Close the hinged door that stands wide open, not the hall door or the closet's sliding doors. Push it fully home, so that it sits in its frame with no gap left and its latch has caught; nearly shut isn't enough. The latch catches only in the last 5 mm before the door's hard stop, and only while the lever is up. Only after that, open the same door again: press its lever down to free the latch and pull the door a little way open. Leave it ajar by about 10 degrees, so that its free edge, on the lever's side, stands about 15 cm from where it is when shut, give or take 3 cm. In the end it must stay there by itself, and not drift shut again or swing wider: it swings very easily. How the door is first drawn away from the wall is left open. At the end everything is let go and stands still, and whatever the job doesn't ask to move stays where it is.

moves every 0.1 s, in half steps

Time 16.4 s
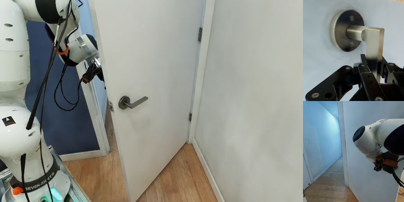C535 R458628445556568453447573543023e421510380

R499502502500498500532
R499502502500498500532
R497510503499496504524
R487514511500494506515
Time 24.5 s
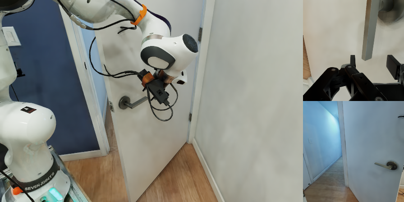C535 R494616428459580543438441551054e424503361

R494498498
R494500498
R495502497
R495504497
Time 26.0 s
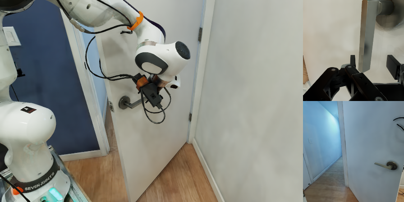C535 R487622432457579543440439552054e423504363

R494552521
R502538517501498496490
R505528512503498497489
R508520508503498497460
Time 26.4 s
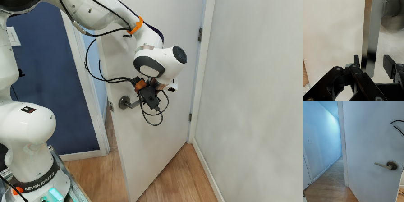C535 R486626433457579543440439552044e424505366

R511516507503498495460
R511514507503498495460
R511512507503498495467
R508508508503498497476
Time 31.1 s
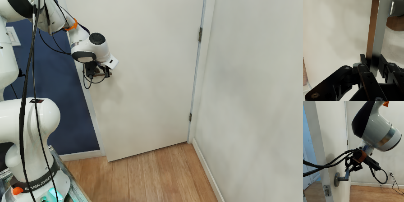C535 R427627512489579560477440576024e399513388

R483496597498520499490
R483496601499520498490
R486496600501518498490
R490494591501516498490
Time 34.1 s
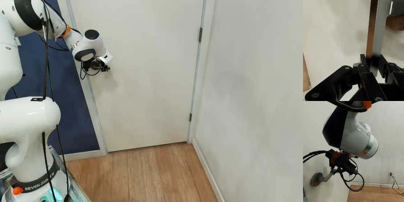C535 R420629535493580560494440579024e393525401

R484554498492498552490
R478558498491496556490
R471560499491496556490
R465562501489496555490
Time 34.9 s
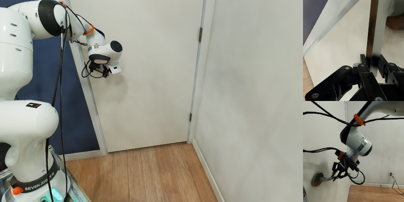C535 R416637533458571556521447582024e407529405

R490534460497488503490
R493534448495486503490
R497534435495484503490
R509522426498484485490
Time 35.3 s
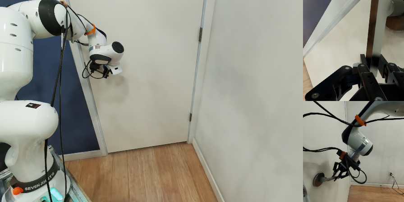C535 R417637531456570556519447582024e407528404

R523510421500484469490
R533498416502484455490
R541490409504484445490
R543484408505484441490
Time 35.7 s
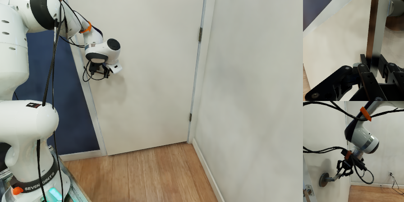C535 R421633524466575557504440580024e406521398

R546478407505484441490
R543472410505486441490
R541468418505488441490
R534478426503490459490
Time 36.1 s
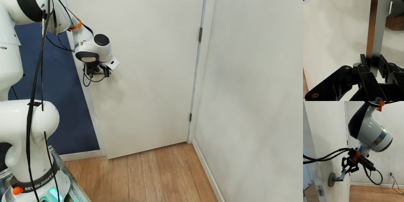C535 R425629517482578560486438577024e403515391

R528490435498492475490
R522500448497492489490
R518502455498492493490
R516502463497494495490
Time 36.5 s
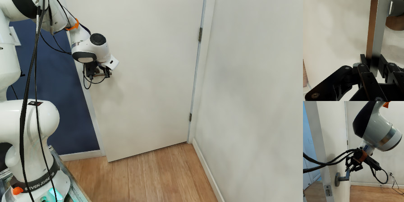C535 R428627510488579560478439576024e403512387

R515502469497494495490
R514502471499494496490
R512502472499494498490
R511502474499494498490
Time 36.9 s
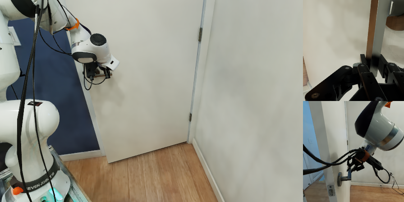C535 R429627508488579560476439576024e403511385

R510500478499494498490
R510500480
R508500484
R508500486
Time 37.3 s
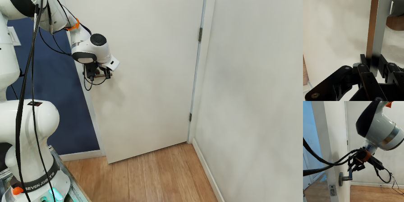C535 R429627506488579560476440576024e404510384

R508500486
R508500486
R507500487
R505500489
R503500495
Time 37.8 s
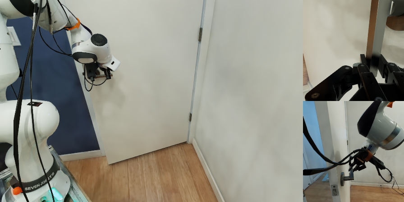C535 R430627505487580559475440576024e404510383

hold
hold
R499500504
R498500506
R498500506
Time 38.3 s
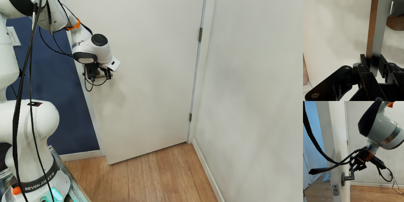C535 R430627504487580559474440576024e404510383

R498500506
R498500506
R498500506
R498500506
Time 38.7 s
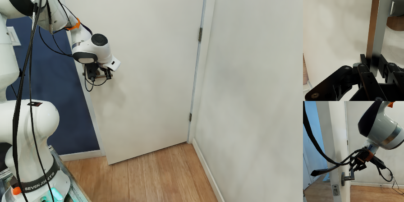C535 R430627504487580559473440575024e404510383

R499502502500500500531
R500502500500500500531
R500502500500500500531
R500502500500502500523
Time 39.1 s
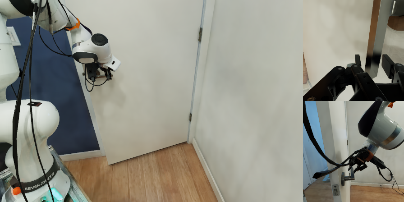C535 R430627504487580558472441575045e404510383

R499496496501502502514
R500488492501502502505
R502470478
R505452464
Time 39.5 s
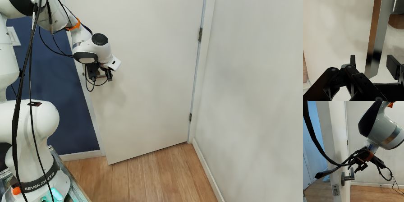C535 R431627504488580558471441575054e404510383

R504426445
R503408426501504504500
R498396415500504506534
R496394408502504509534
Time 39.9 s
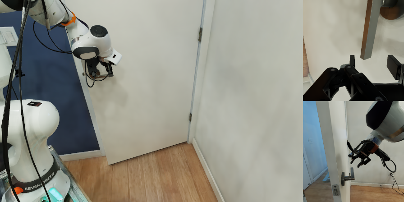C535 R435618499490581558470442575056e406505374

R489412416501504511532
R486432428501502511522
R483460446500502508513
R485480463498504508500
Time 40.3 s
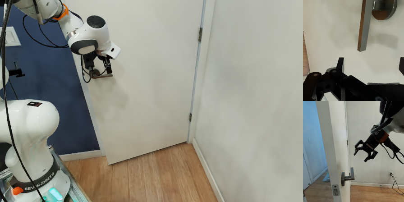C535 R435606491489580559470440574088e408500360

R486494476498504508500
R488498482498504508500
R489498487498504506500
R491496487500504506500
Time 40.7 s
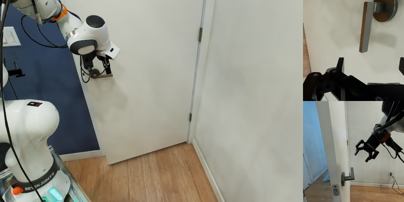C535 R435606489488580559471441575088e408500358

R492494490501502504500
R492494492
R493494494
R496496499
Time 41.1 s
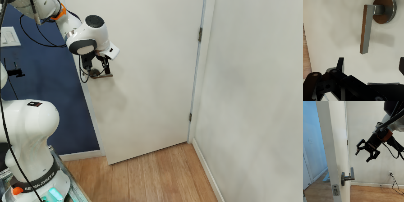C535 R434606488487580559472440575088e408500356

hold
hold
hold
R501502502
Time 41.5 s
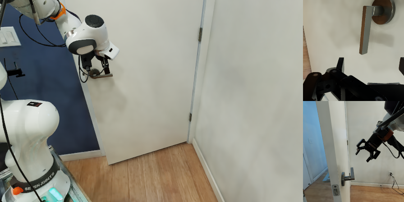C535 R434605488487580559473440575088e408500356

R501502502
R501502502
R501502502
R501502502
R501502502
R501502502
R501502502
R503502503
R503502503
R503502503
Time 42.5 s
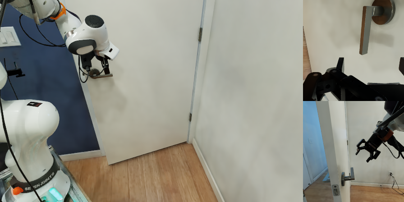C535 R434605488487580559473440575088e408500356

hold
hold
hold
R501498504
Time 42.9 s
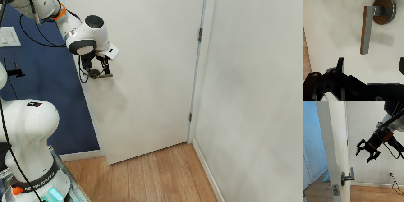C535 R434606488487580559473440575088e408500356

R501498504
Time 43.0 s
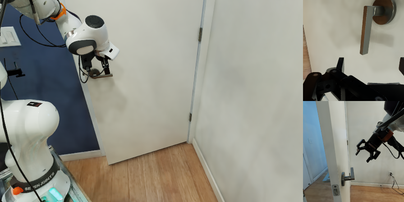C535 R434606488487580559473440575088e408500356

done
